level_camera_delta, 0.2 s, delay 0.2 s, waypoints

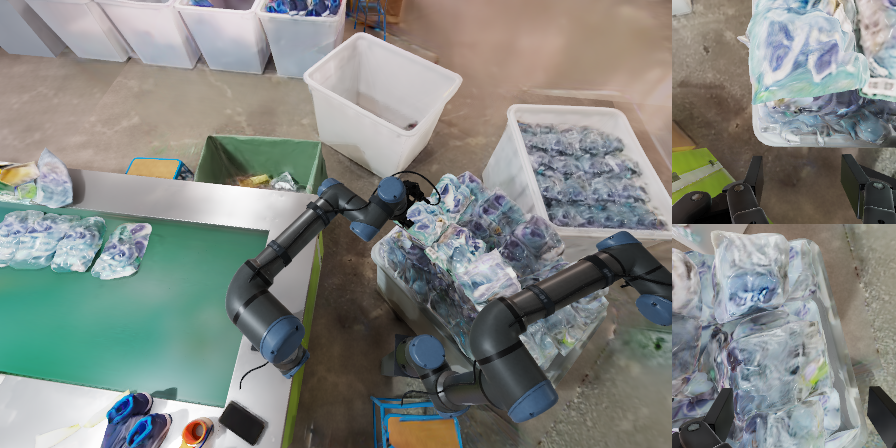R 915 938 249, 23 97 12, 46 0 -89, 88. L 232 997 559, 26 94 22, 65 0 -76, 55. Camera 1428, 0 88 48, 100 0 0

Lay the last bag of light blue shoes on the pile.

done
